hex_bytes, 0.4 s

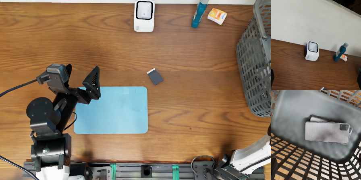R 530 643 310, 22 95 23, 46 11 -88, 98. L -152 600 253, 32 15 93, 89 -38 -25, 98. Camera 919, 0 95 31, 100 0 0

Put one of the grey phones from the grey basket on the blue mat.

7E084F9048B271B498000800800800800800800011
